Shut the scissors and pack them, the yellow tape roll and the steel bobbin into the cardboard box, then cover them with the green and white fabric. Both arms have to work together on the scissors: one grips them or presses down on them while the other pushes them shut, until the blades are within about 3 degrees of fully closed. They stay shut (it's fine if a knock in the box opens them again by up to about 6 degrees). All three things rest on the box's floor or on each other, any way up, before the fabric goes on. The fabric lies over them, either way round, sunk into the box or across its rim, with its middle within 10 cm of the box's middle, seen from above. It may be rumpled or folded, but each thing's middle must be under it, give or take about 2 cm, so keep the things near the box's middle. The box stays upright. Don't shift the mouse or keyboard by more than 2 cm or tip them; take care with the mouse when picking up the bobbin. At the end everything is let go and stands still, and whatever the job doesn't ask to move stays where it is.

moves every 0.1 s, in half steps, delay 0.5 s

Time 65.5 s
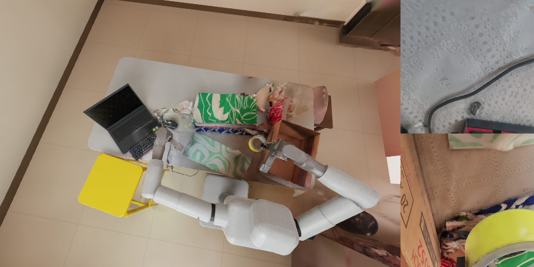C574 R611745300505596527412491547012e665672223 L434796321488599510439500421032e437714235

R546502488500504507490e516516473
R509498499
hold
hold
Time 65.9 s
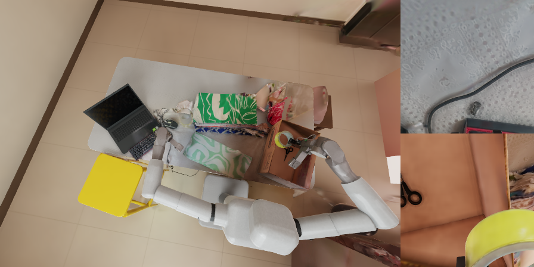C574 R648743300499596528419482556012e676675210 L434796321488599510439500421032e437714235

hold
R500524504499500498490e500502507
R507586512493498493490e498510532
R513666506484492486490e493522561
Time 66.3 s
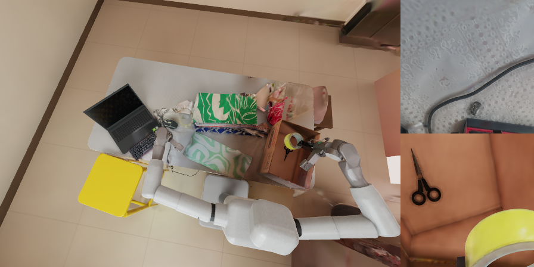C574 R654743298496596528421480557012e680679205 L434796321488599510439500421032e437714235

R511724488478486483490e490536579
R503738463474480485490e490546582
R491710447476476491490e490548570
R489640452483482496490e492536547
R495564473492492498490e495516522
R496518490
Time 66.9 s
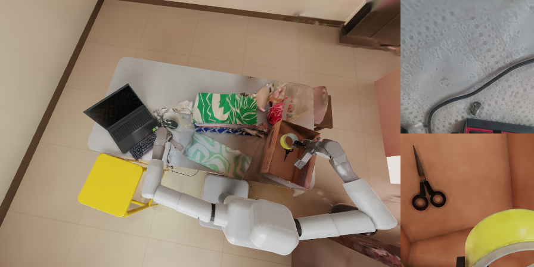C574 R657769301503597523417490554012e679682212 L434796321488599510439500421032e437714235

R497504499
hold
hold
R499512498
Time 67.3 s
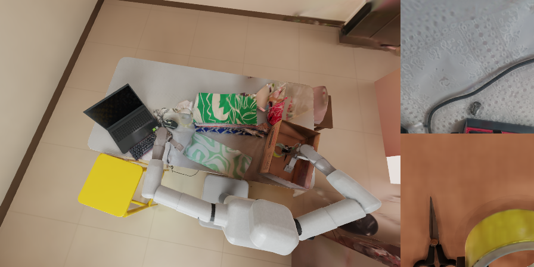C574 R656797294505599513410499544012e678689222 L434796321488599510439500421032e437714235

R499520498
R499522498
R500516500e517540494
R500514500e521546489
R496516498
R498512497498502501524
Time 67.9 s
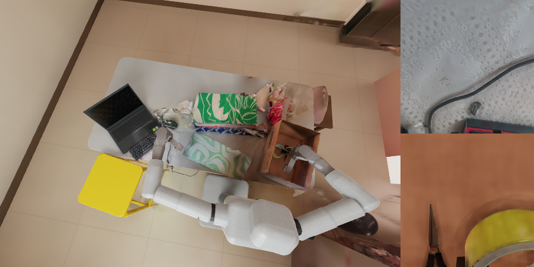C574 R655800294505599513410499544012e679691223 L434796321488599510439500421032e437714235

R500504500500502500524e503512498
R500500500500500500520e505510497
R499502498498500501505
hold
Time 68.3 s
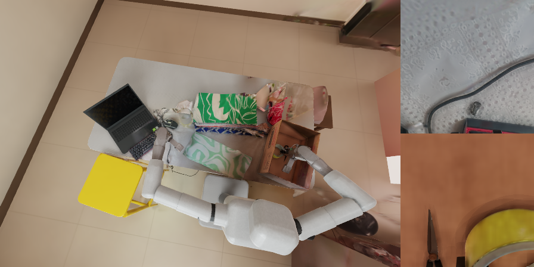C574 R655803294505599513410499544014e681696222 L434796321488599510439500421032e437714235

hold
hold
R502490499
R502476499
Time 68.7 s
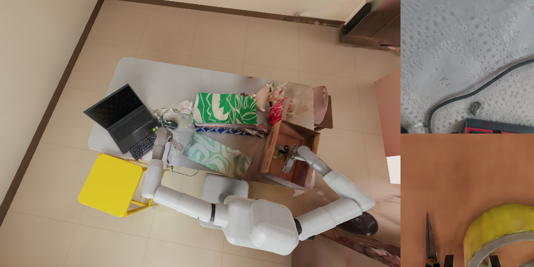C574 R655803294505599513411499545035e681698222 L434796321488599510439500421032e437714235

R499466503e513512480
R499464506e517520478
R497470502
R496484500
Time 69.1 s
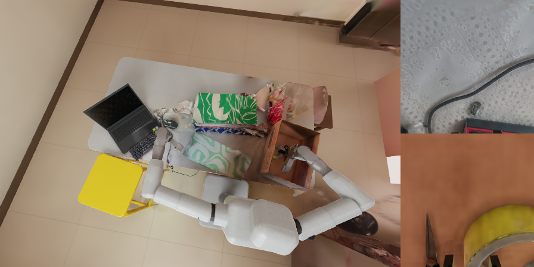C574 R655802293505599512411500545035e682698221 L434796321488599510439500421032e437714235

R498492501
R499496503
R499496503
R499496503
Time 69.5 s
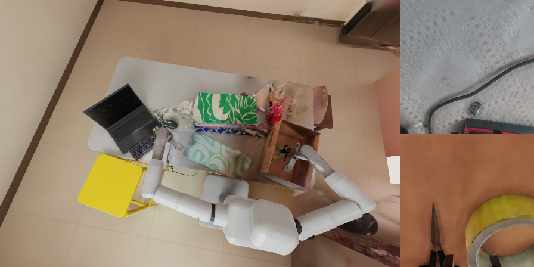C574 R656796293506599512411500545035e683699219 L434796321488599510439500421032e437714235

R499496503
hold
hold
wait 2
L496530500499504498500
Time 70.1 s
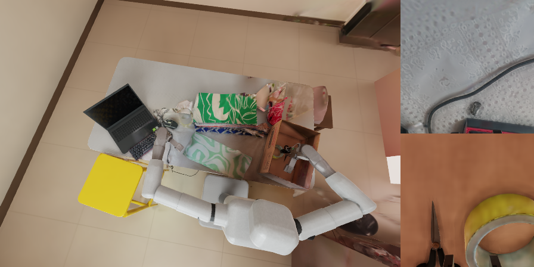C574 R655796294505599512411499545035e683699219 L434796321488599510439500421032e437714236

L491560501499506498500
L487554494
L491540494496502500500
L497534499
L496528498
L496518498
L497510499501500502486
